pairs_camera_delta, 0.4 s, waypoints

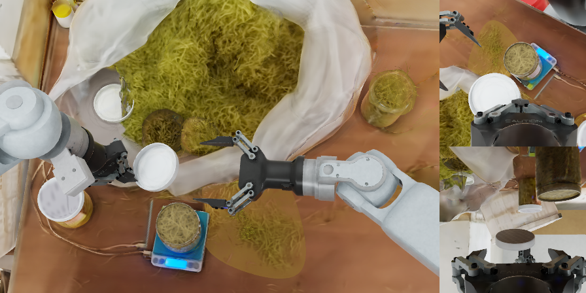R -40 43 1051, -97 -4 23, -10 95 -29, 101. L -153 58 1070, 39 31 87, -79 60 14, 1. Camera 1250, 0 -29 -96

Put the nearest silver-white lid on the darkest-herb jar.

R: position x=+0 y=+0 z=+0 rotation rx=+0.0 ry=+0.0 rz=+0.1 grip=+1 | L: position x=+8 y=+6 z=-6 rotation rx=+0.0 ry=+1.1 rz=-0.3 grip=-1
